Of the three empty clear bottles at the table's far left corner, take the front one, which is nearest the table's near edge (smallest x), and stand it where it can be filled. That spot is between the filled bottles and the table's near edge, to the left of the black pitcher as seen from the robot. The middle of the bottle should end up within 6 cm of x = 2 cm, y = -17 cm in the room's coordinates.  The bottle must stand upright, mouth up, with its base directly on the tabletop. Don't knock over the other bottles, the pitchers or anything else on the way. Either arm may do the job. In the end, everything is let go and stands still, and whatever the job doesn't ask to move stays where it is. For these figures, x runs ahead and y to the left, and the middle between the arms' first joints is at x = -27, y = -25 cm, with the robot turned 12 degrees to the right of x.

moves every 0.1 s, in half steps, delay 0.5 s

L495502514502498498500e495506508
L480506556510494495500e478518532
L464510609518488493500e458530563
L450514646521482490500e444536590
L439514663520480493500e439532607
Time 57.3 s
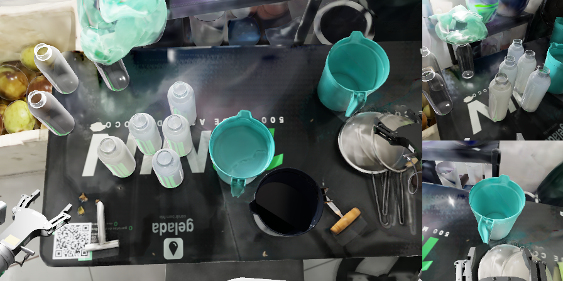C573 R602723332479558578597501525071e593714208 L416723284535559573591498458071e439693170

L431512661516478495500e438520613
L430502645512478499500e443506604
L436500611506482502500e456498583
L457498567504488504500e472496552
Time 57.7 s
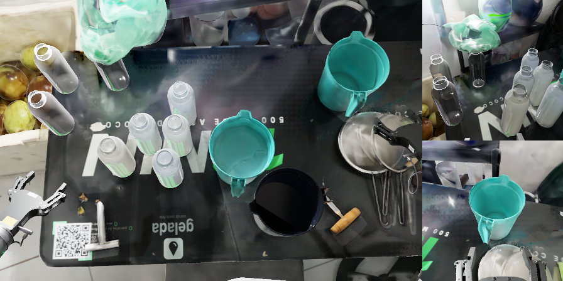C573 R602723332479558578597501525071e593714208 L409725303530549582594498466071e433697180

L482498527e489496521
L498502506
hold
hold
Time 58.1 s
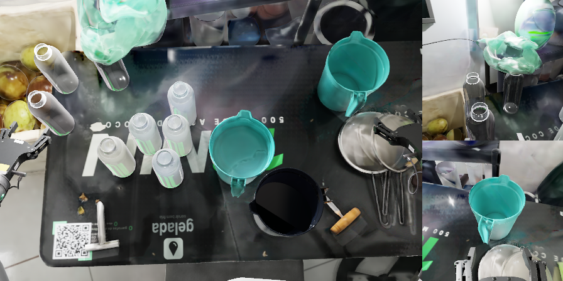C573 R602723332479558578597501525071e593714208 L394727331517541590598499481071e423700197

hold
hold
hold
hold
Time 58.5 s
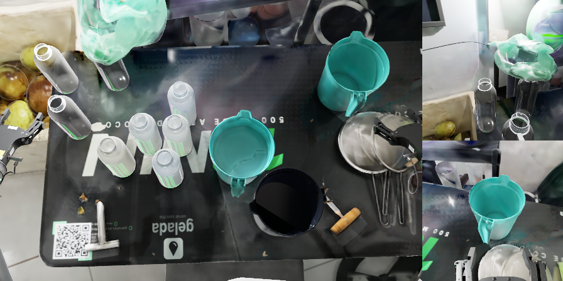C573 R602723332479558578597501525071e593714208 L392726335515540590599500484071e421700202

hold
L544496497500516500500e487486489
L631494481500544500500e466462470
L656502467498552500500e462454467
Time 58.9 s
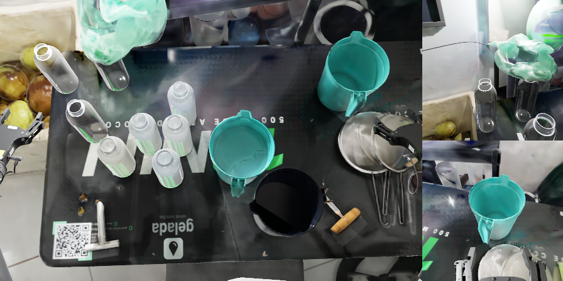C573 R602723332479558578597501525071e593714208 L392726335515540590599500484071e420699202

L588512474496528500500e478474479
L521508488496506502500
hold
hold
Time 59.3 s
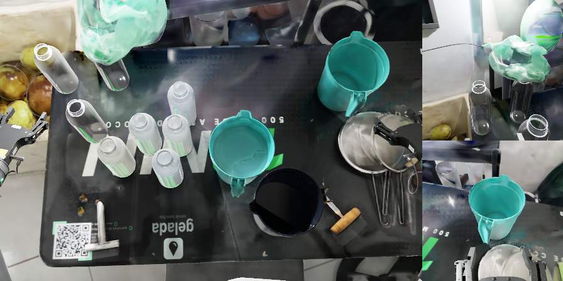C573 R602723332479558578597501525071e593714208 L404724334527539588596500471071e418697201

hold
hold
hold
hold
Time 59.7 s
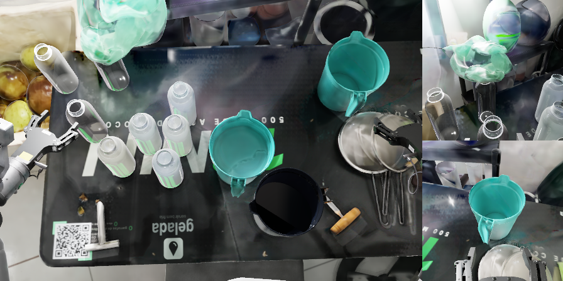C573 R602723332479558578597501525071e593714208 L415726331537540583591500459071e415693198

L505506508
L509512517
L512516521
L507510516502502498500
L505508514
L507510514
L509510515
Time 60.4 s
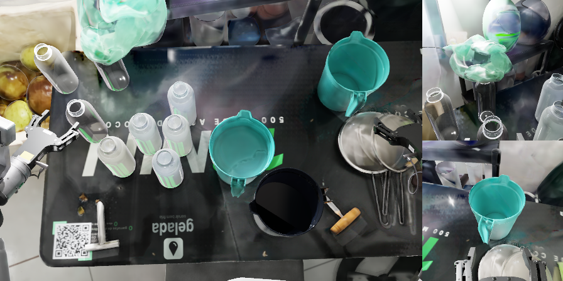C573 R602723332479558578597501525071e593714208 L415727332537541583591500459071e415693199

L507508516
L507508514
L505506508
L505506508
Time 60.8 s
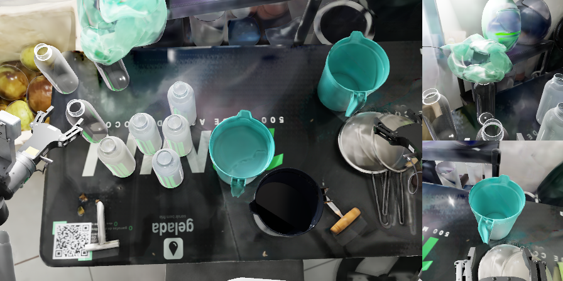C573 R602723332479558578597501525071e593714208 L417729335538540583591500458071e415694202

L505506508
L505506510
L505506510
L505506508
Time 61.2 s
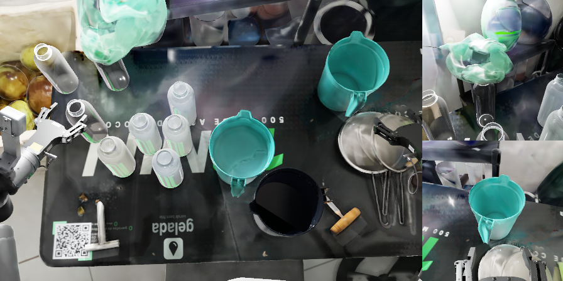C573 R602723332479558578597501525071e593714208 L418730337538540583591500458071e415695204

L505506508
L505506508
L505506508
L505506508
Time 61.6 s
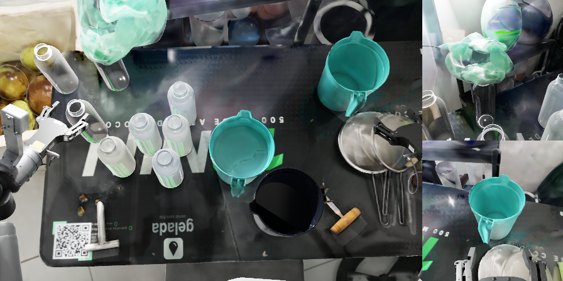C573 R602723332479558578597501525071e593714208 L418731339538540583591500458071e415696205

L504504506
L504504506500500500484
L505506508500500500484
L505506508500500500489
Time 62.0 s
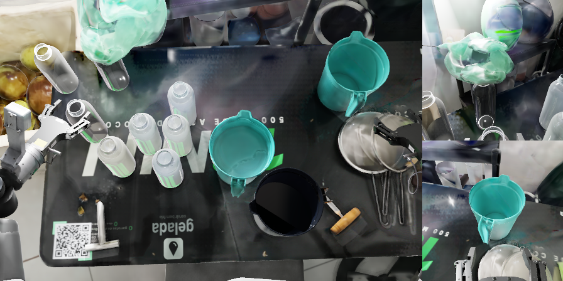C573 R602723332479558578597501525071e593714208 L419732340538540583591500458071e415696206

L505506508
L504504506
L502502504500500498460
L502500502500500498460
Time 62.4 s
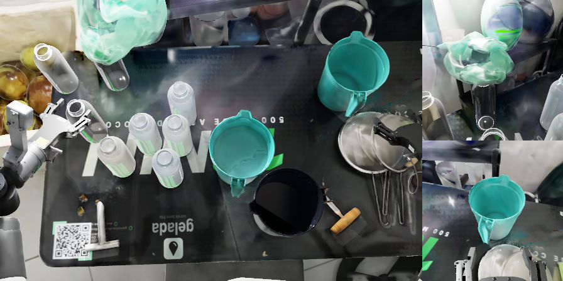C573 R602723332479558578597501525071e593714208 L419733341538541583591500458057e416697207

L502500500500500498460
L504502500500500500465
L502502500500500500465
L502502500500500500465
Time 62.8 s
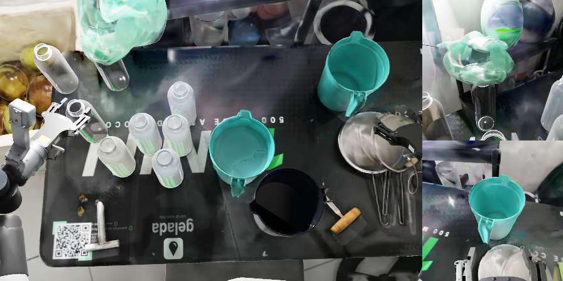C573 R602723332479558578597501525071e593714208 L420733342538541583591500458043e416697208

hold
hold
hold
hold
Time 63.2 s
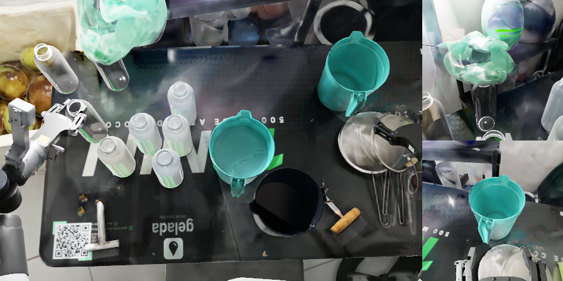C573 R602723332479558578597501525071e593714208 L420733343538540583591500459037e415696208

L497486488500502500490
L494472478500504500490
L481456457500506500490
L476448442500508500490
L475446424500508502490
L478444413500510504490
L484444409500510502490
L490442409500508502490
L501442408500508502490
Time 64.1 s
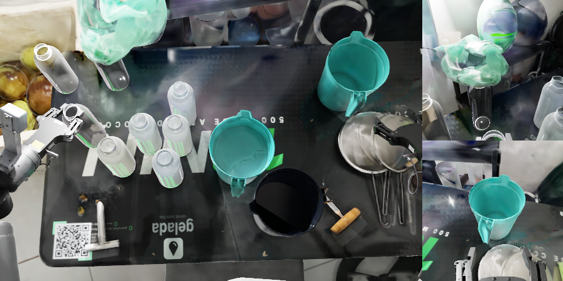C573 R602723332479558578597501525071e593714208 L418726334542540581589499454036e414693201

L507442407500510502490
L516442411500510502490
L522442414500508502490
L527450428500508502490
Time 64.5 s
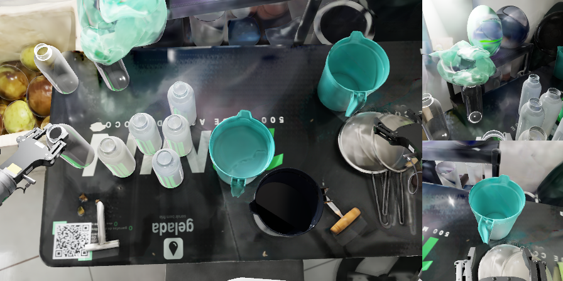C573 R602723332479558578597501525071e593714208 L416715317548540578585499448036e414687188

L524458442500506502490e515456451
L512476469e502464470
L501496490
hold
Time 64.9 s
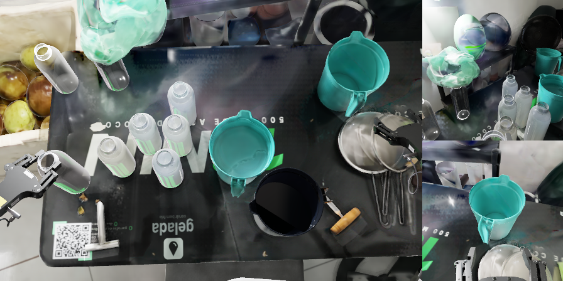C573 R602723332479558578597501525071e593714208 L420703298554540574581500441036e418681175

hold
hold
L508506501500502500490e498502502
L528530500498506500490e502508504
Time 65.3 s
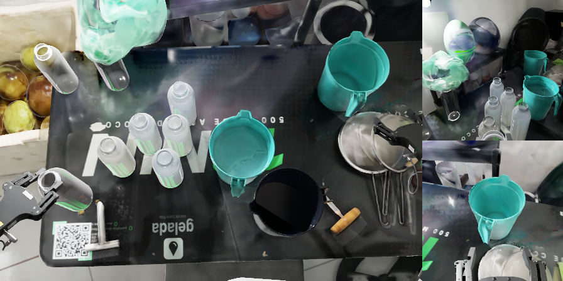C573 R602723332479558578597501525071e593714208 L423698291556541573580500439036e421677168

L560560500494512500490e506516506
L592580499494518500490e509524509
L622588495496524498490e513530511
L646588490496530496490e515534513
L659576483500532496490e515534515
L665558478504532496490e517532515
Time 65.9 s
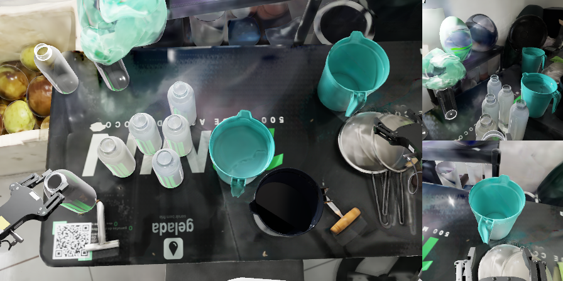C573 R602723332479558578597501525071e593714208 L429705291558543569577499436036e422678169

L658540473506532496490e517530515
L638524472508528495490e513526515
L607510476506522494490e511520511
L567502485504514496490e507514508
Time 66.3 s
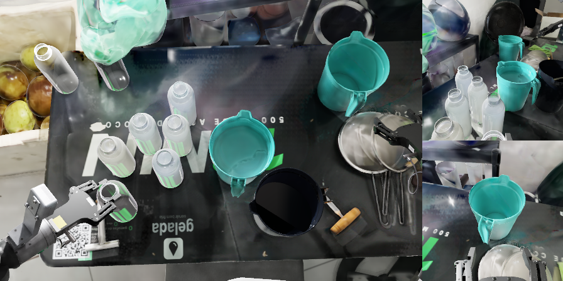C573 R602723332479558578597501525071e593714208 L456724289570545556563498423036e424684171

L528498496502506498490e502506504
L506498500
hold
hold
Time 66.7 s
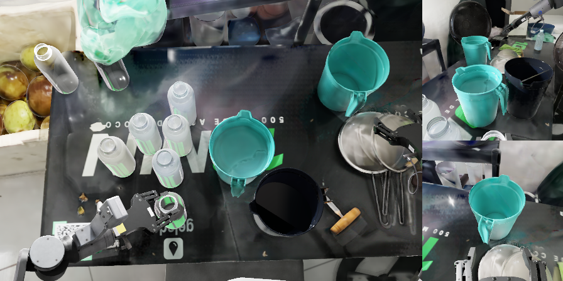C573 R602723332479558578597501525071e593714208 L483731283580542543547499412036e427688173

hold
L500502500
L500506500
L500510500
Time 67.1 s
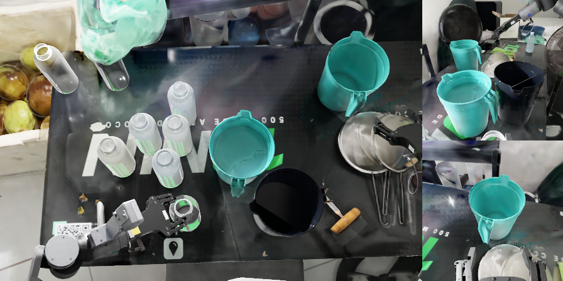C573 R602723332479558578597501525071e593714208 L486730282582541541545500411036e428690174

L500510500
L500508502
L500508502
L500508502e492496503
L500508502e490494503
L500510498
L500512498
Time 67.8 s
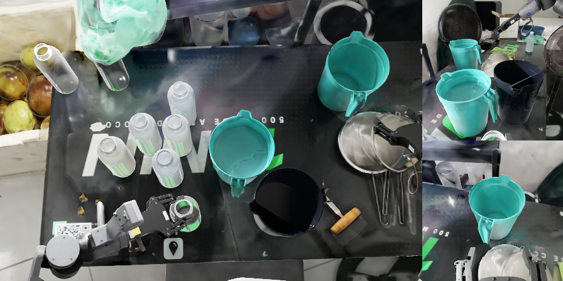C573 R602723332479558578597501525071e593714208 L487732282582541540544500410036e427690175

L500512500
L498510500
L500500500
L500500500500500500490
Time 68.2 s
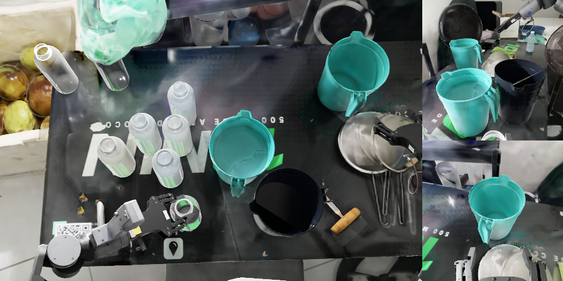C573 R602723332479558578597501525071e593714208 L487733282582540541545500410036e427690175

hold
hold
hold
L500502500500500500521
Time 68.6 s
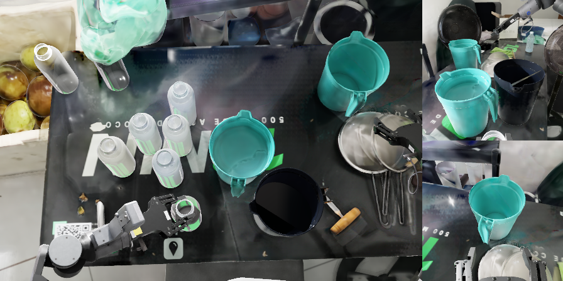C573 R602723332479558578597501525071e593714208 L487734282582540541544500410036e427690175

L500502500500500500521
L500502500500500500518
hold
hold
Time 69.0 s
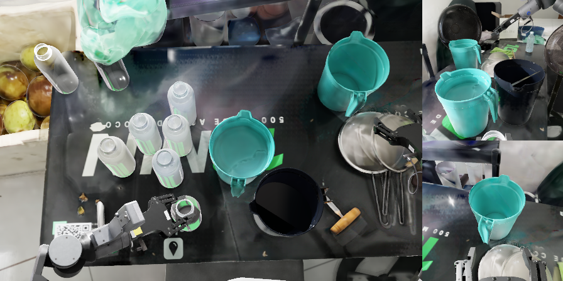C573 R602723332479558578597501525071e593714208 L487734282582540541544500410036e427690175

hold
hold
L483486491500500500515
L467474484500500500515
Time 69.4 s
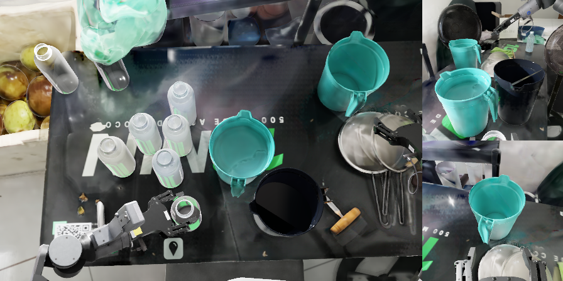C573 R602723332479558578597501525071e593714208 L487734282582540541544500410055e427690175

L446458474500500502510
L433448467
L436452468e472436472
L442460474e468434478
L469482482
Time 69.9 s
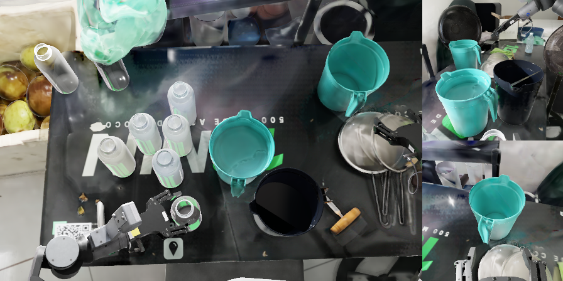C573 R602723332479558578597501525071e593714208 L484731281583539541544500410068e426687173

L489498493
hold
hold
hold
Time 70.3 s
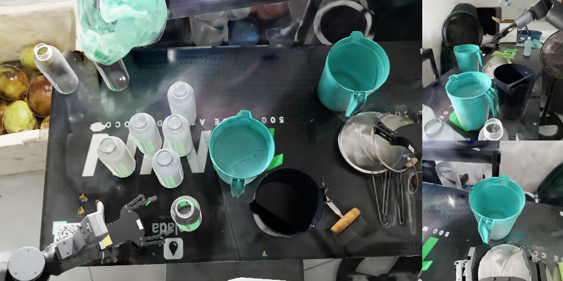C573 R602723332479558578597501525071e593714208 L472721275582539541545500410070e423679169

hold
hold
hold
hold
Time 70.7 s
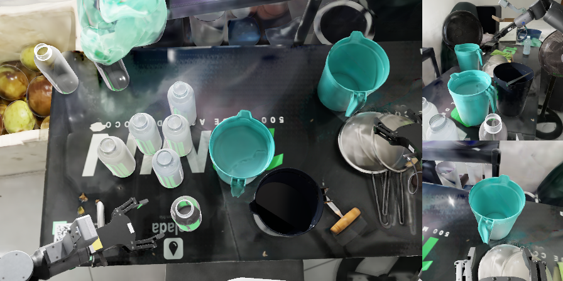C573 R602723332479558578597501525071e593714208 L471721274582540541545500410070e421676168

hold
hold
hold
hold
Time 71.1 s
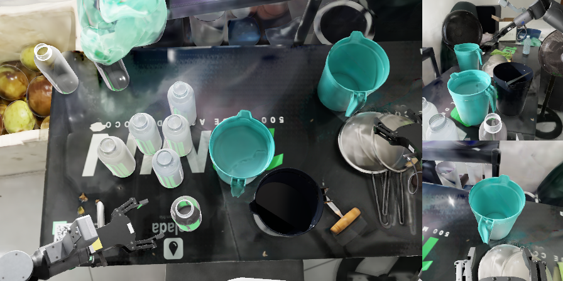C573 R602723332479558578597501525071e593714208 L471721274582540541544500410070e421676168

hold
hold
hold
hold
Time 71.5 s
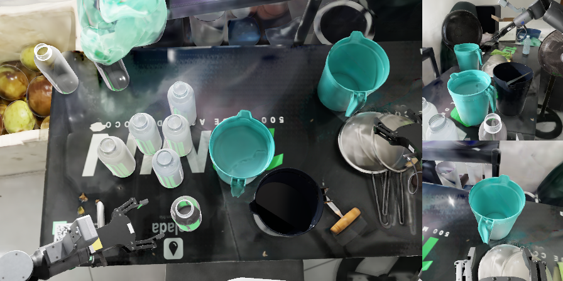C573 R602723332479558578597501525071e593714208 L471721274582540541544500410070e421675168

done
